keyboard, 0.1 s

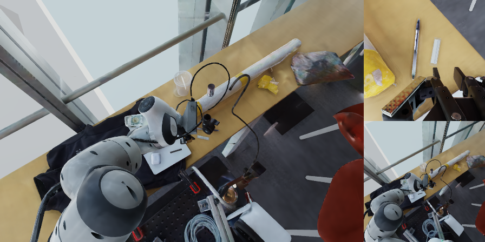R 51 902 343, 50 87 0, -3 2 -100, 30. Camera 967, 0 91 42, 100 0 0

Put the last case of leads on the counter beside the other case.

> a12 r2 s8 q2 x1
